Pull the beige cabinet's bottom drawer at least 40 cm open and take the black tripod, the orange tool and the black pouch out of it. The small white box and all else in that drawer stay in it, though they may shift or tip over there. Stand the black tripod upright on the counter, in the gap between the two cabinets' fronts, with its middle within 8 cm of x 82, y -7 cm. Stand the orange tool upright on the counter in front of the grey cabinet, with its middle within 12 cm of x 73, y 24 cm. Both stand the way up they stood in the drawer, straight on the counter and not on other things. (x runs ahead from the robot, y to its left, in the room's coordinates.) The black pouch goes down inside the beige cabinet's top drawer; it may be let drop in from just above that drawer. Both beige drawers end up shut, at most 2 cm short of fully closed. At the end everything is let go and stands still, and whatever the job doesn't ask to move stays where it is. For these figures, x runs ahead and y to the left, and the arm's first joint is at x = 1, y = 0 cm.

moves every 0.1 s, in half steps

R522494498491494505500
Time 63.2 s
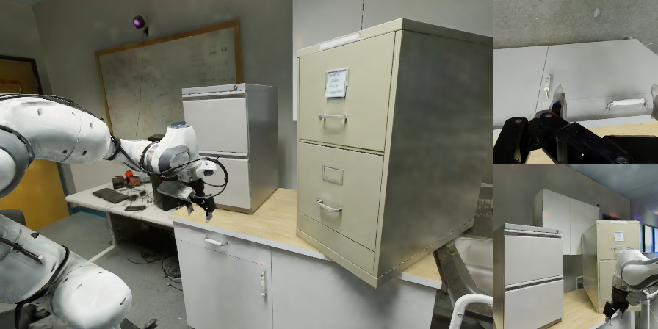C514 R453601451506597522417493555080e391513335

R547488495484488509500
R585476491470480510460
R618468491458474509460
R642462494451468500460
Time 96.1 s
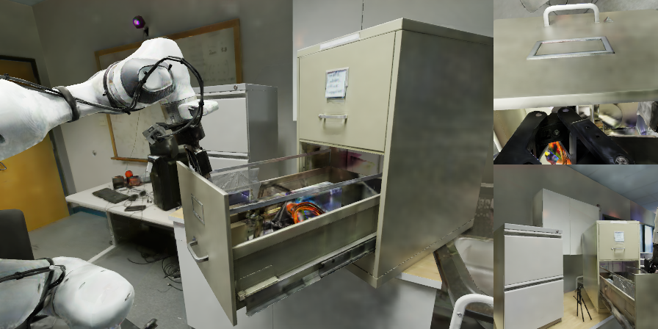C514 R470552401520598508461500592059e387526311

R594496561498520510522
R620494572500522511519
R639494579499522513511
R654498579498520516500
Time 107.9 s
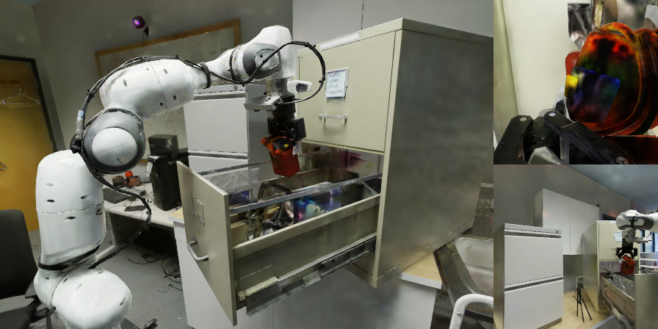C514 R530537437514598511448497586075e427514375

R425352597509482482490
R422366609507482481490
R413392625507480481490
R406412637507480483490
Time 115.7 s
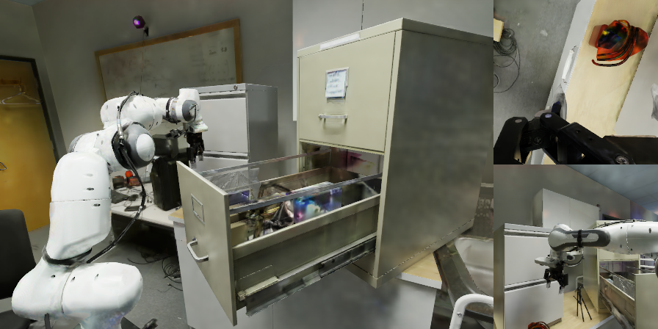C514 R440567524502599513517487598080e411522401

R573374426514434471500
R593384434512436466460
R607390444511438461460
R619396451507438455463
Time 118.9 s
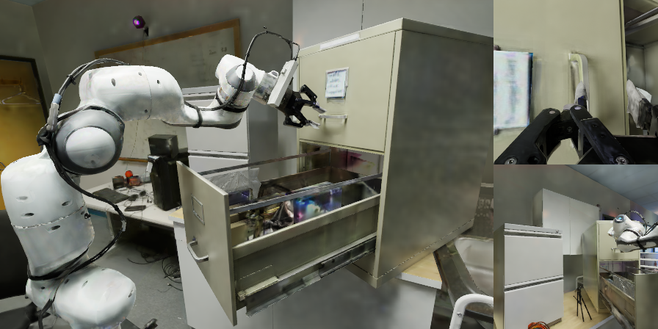C514 R563514442587550503452585478040e418511365

R558492512494498493500
R547486512494498493500
R540484514494498493500
R538486513494498493500
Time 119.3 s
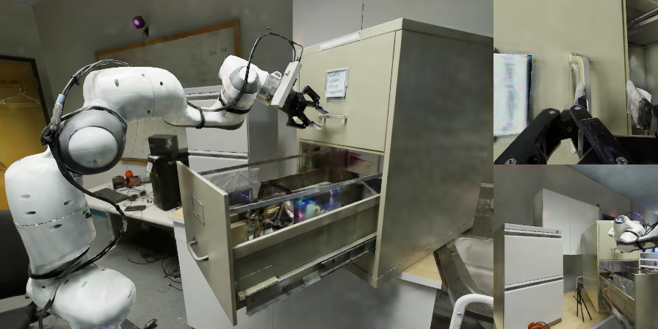C514 R564514442587550503452585478040e419511366

R538486513494498493500
R538486513494498493460
R538486513494498493460
R538488513494500493463
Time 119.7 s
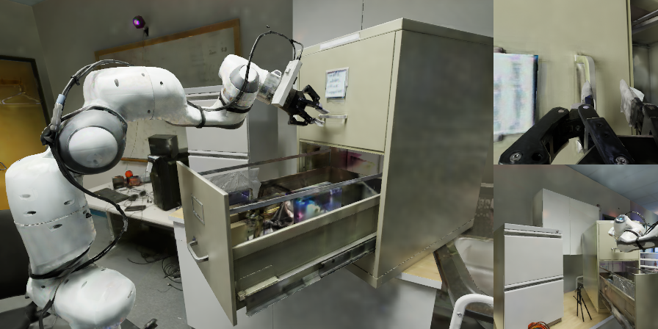C514 R565512443587549504453586478023e419511366

R535498510493500495472
R531506508493500497482
R527514507492502499491
R526520506491502501500
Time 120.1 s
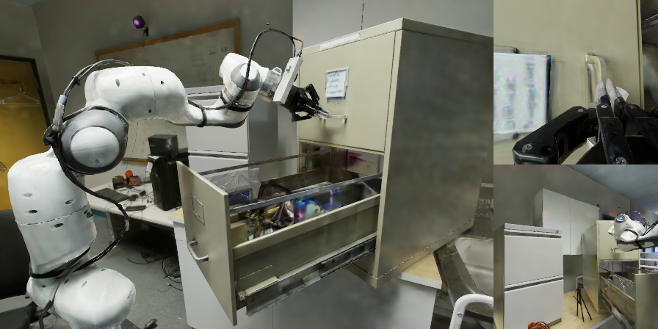C514 R566510443588547505455587479000e420511367

R526520506491502501500
R526520506491502501500
R526520506491502501500
R526520506491502501500
R526520506491502501500
R526520506491502501500
R526520506491502501500
R526520506491502501500
R526520506491502501500
R526520506491502501500
R526520506491502501500
R526520506491502501500
R526520506491502501500
R526520506491502501500
R526520506491502501540
R526520506491502501540
R526518506491502501537
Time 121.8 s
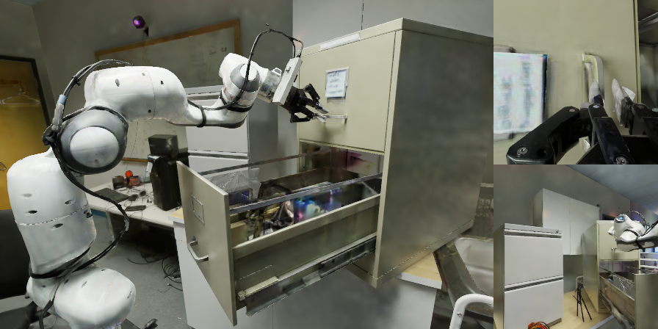C514 R565511443588548505454586479017e419511366

R500500500500500500528
R500500500500500500519
R497494501501500498511
R499492502
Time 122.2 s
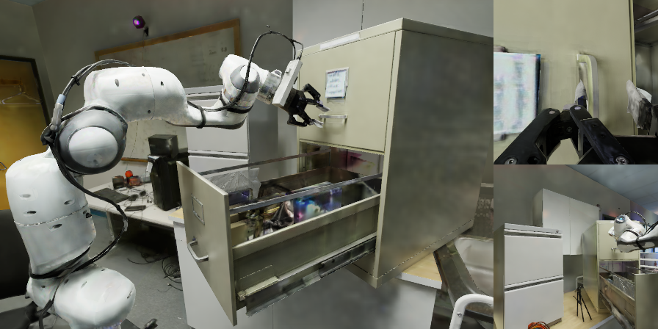C514 R565513443587549505453586479040e419511366

R502492501
R504492501
R509486506495502496500
R512478509491502494500
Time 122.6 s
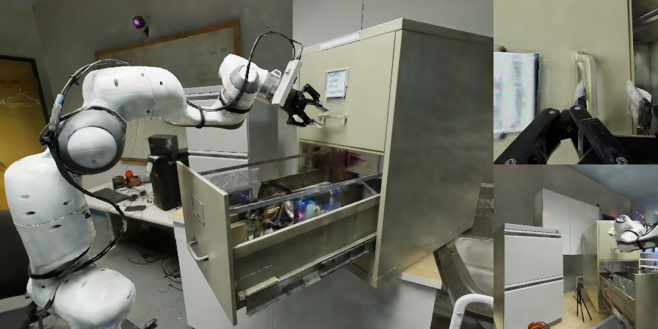C514 R564513443587549505453586479040e419511365

R519482507491502494500
R527484507491504494500
R535490505491504494500
R542492504491504494500
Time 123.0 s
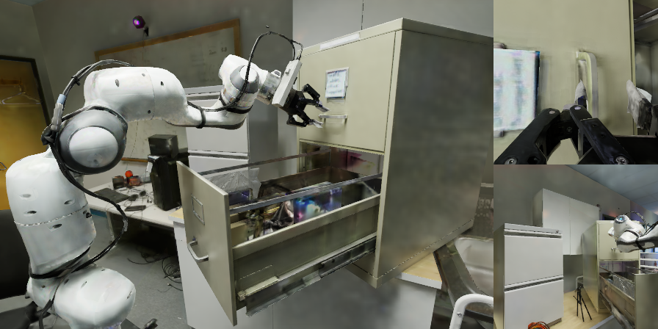C514 R565513444587549505453586478040e419511366

R537490504491504494500
R533486504493502495500
R527484507493502495500
R524482505495500496500
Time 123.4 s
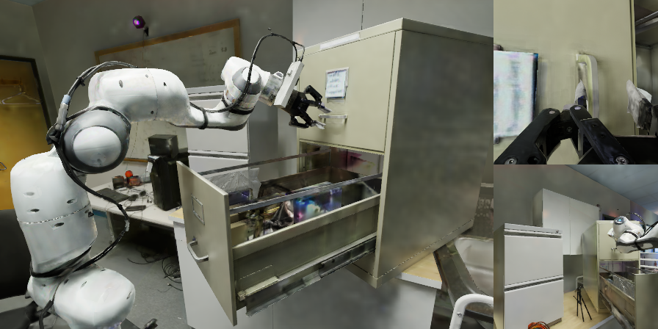C514 R567514443587548503453586478040e420511368

R524482505495500496460
R522484504495500496460
R519486506495500496464
R514490508497500497472
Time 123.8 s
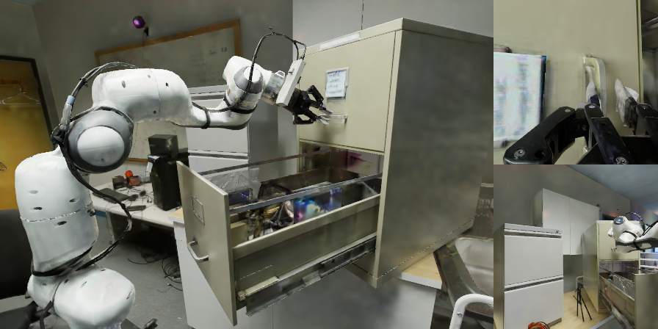C514 R569512443588547502454586477015e421512369

R508494507498500499482
R502498505498500499488
R502498505498500499488
R502498505498500499488
R502498505
R502498505
R502498505
R502498505
R502498505
R502498505
R502498505
R502498505
R502498505
R502498505
R502498505
R502498505
R485498494
R469498486
R441498470
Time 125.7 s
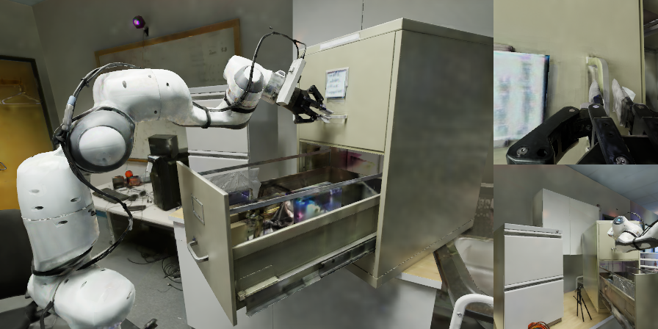C514 R569512443588547502455586476012e421512370

R411498454
R377498436
R351498421
R337498413
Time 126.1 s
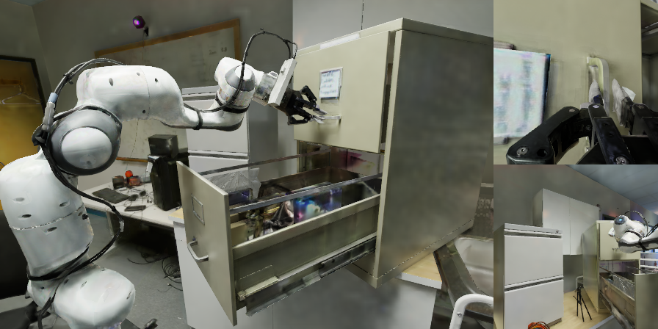C514 R561512439589546501456586475012e416510361

R331498411
R343498418
R358498424
R379498437
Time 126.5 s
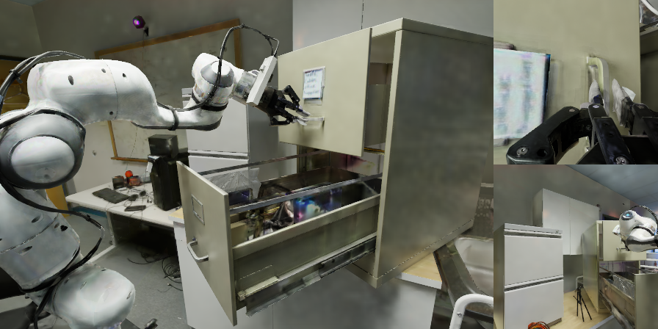C514 R546512431588548501454585474012e408510347

R397498446
R420498457
R438498467
R450498474
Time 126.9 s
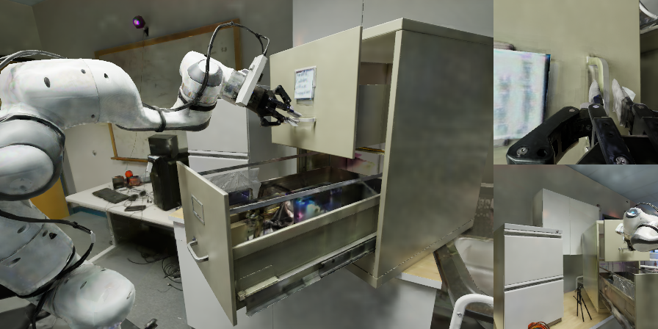C514 R539512428588548502454585474012e404511341

R458498477
R461498480
R461498480
R461498480
R461498480
R461498480
R461498480
R461498480503502497524
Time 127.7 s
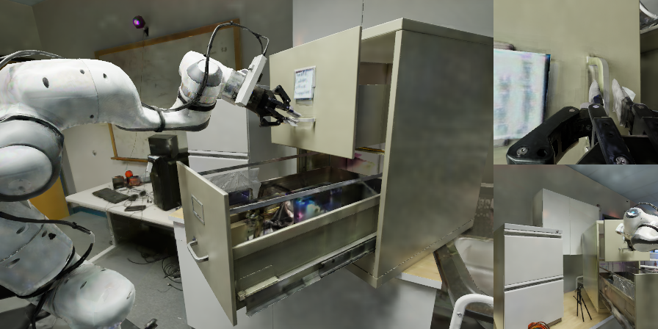C514 R539512428588548503454585474013e404511340

R461498480503502497524
R461498480503502497523
R465502480503504497514
R474506483503504497506
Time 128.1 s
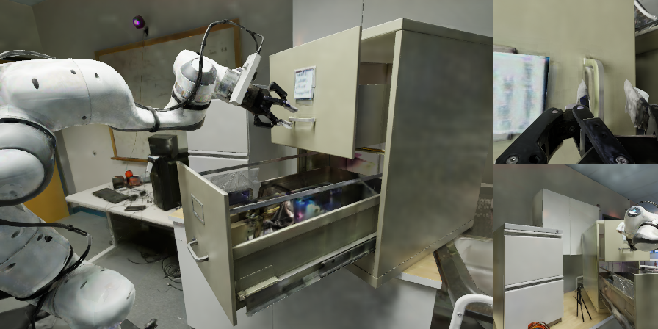C514 R535511426588547502455586475036e402512337

R487508490
R495506496
R502504501
R505500504
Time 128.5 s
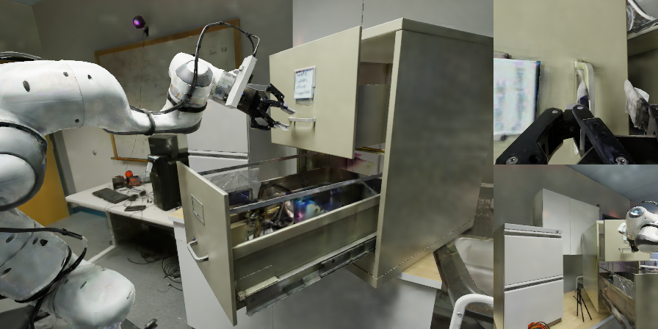C514 R534512424588547502455586476036e401513335

R505498504
R505496504
R505496504
R484500496498500506500
R462502487498502510500
R444516484498504521500
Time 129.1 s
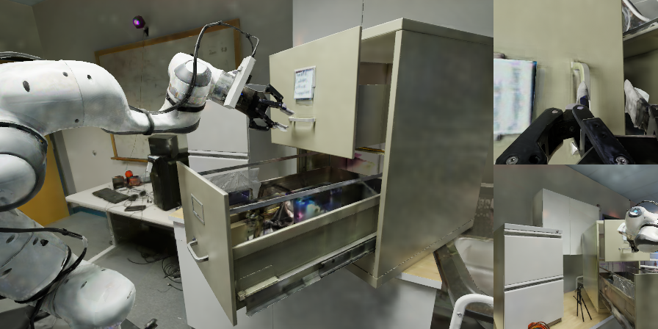C514 R532513424587549500453585477036e401513334

R429528483501504530500
R430552487501504541540
R436570492500504548540
R451596500501498556540
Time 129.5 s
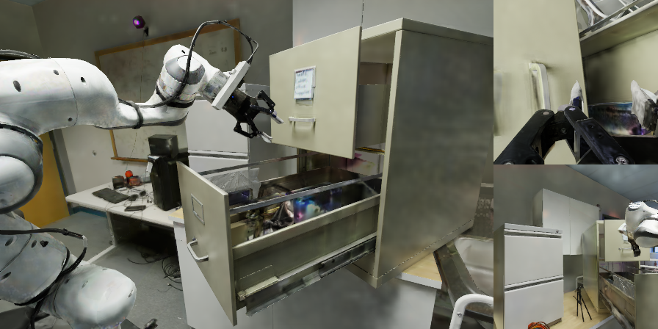C514 R521521421576565497436575481053e401513333

R465614507501494563532
R484626513503488564523
R502630516503484564515
R512632518500476558506
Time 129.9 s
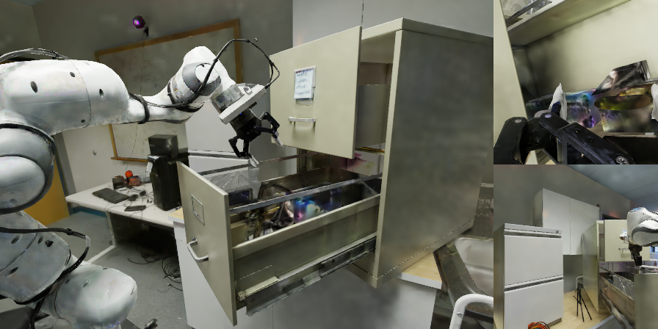C514 R518542421552585501416551480081e405513335

R517632517499472556500
R519628516499464547500
R522624515500460539500
R525618514501456529500
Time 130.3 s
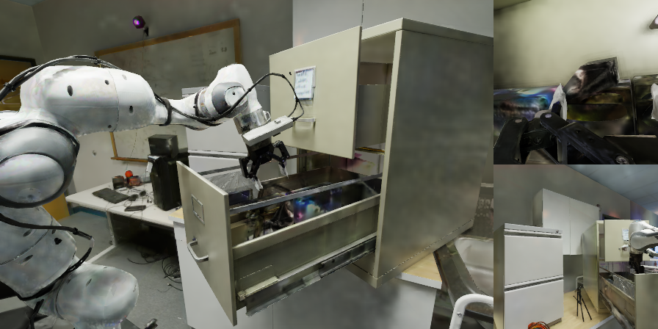C514 R519563421529596504410528467080e411512339

R525614514505454519500
R522598515506460511500
R517580517509468506500
R512546518508478501500
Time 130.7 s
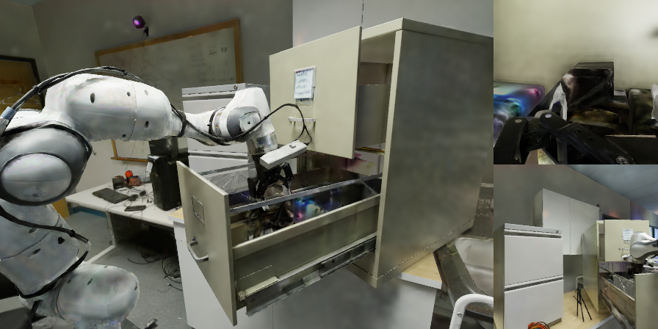C514 R521579421520598506415521452080e414511341

R508520518509484499500
R509502516509490499500
R509496514511492500500
R512494513511494500500
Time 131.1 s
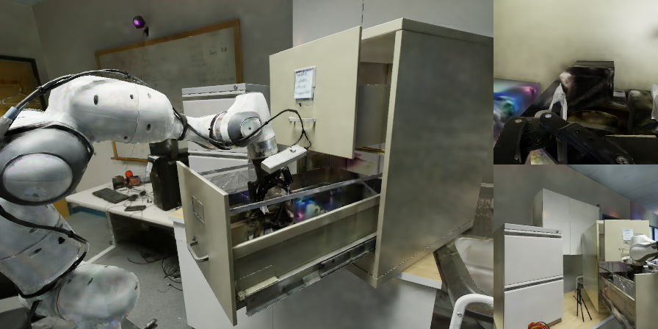C514 R521581422519598507416520450080e414511341

R513494512509494499500
R510496508507494499500
R507496505
R503498503
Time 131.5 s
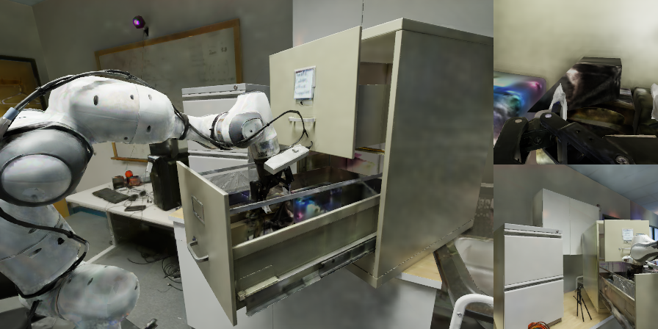C514 R522580423520597511417522448080e414511341

hold
hold
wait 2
R502520501498502506500
R506542502496504511500
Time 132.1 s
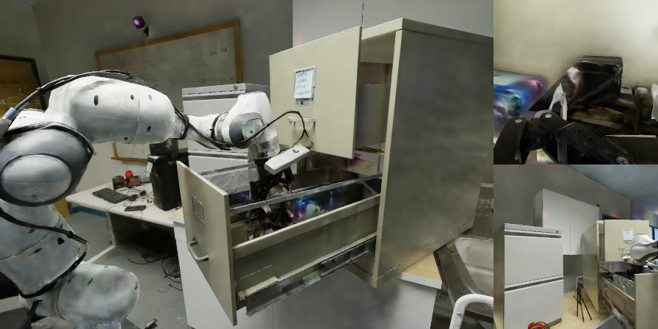C514 R522581424519598512417522448080e415511342

R509560504492504514500
R515568506490504515500
R516564509489502511500
R518554509491502505500
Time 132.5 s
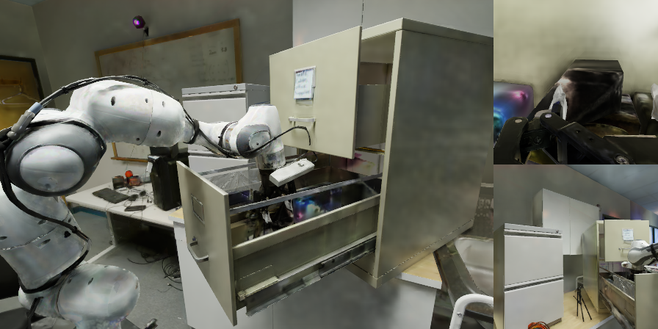C514 R522591424511599509415514449080e417511348

R518546509493500501500
R516542509
R512542507
R509546506
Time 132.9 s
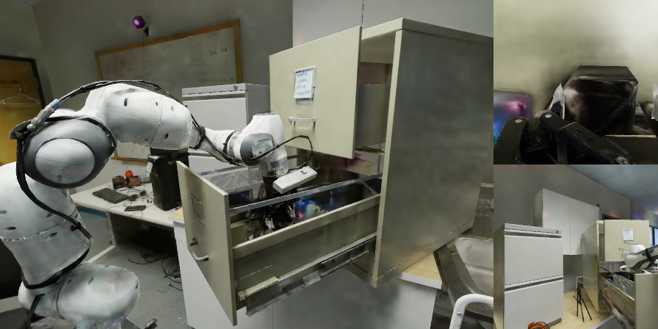C514 R525597425511599507415513449080e419511353

R505534504
R501522503
R500510504
R499504504
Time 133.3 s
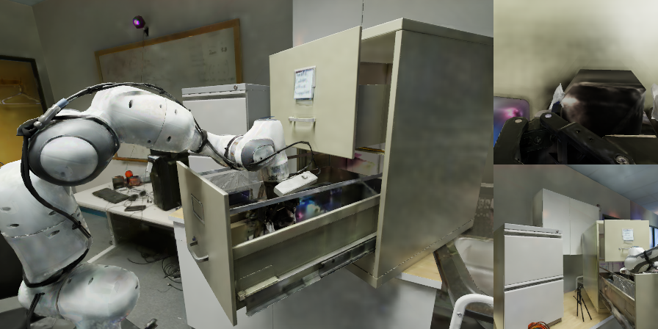C514 R525600425511599506415513449080e419511355

R499504504499500502460
R499504504499500502460
R499502502499500502460
R500502500499500502460
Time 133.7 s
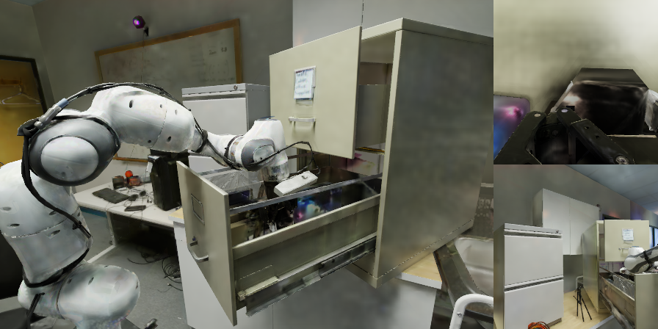C514 R525600425511599507415513449058e419511355

R500504500499500502460
R498504499497500501460
R498504499497500501460
R498504499497500501460
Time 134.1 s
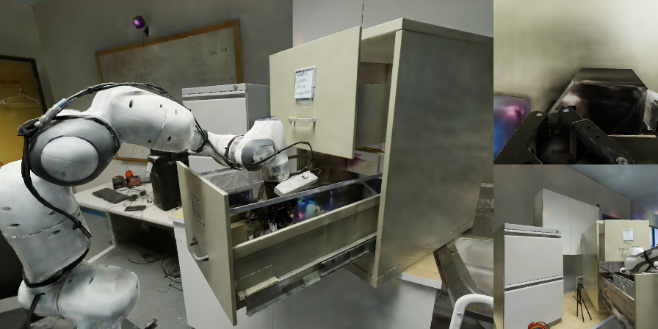C514 R525600425511599507415513449057e419511355

R498504499
R498504499
R498504499
R498504499
R498504499
R498504499
R498504499
R498504499
R498504499
R498504499
R498504499
R498504499
R497484497
R494464493
R493436484498504499490
R493410474501506498490
R492390460502508494490
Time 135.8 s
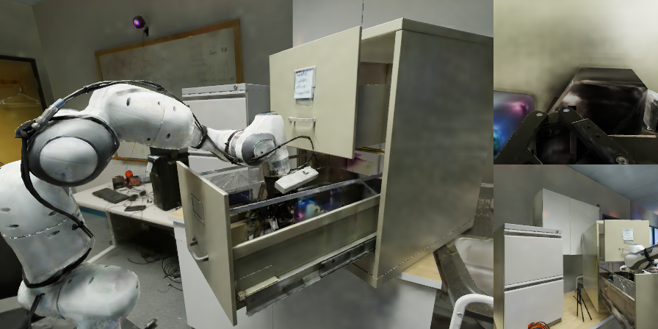C514 R525595425511599507415513449057e419511353

R489378446505512493490
R486364438506520491490
R480352436508526490490
R475338445509532488490
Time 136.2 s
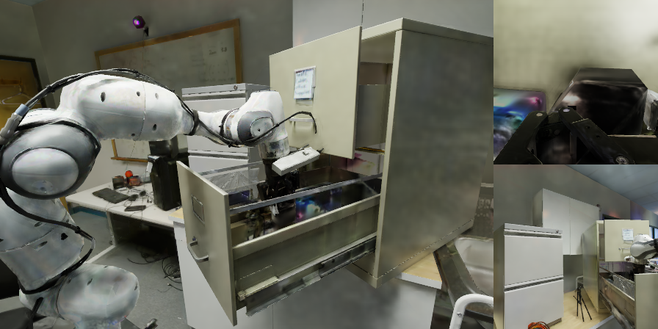C514 R525578419514598510413517455057e416511345

R469328453509538488490
R465318464510544491490
R464314471510548491490
R468312477511552489490
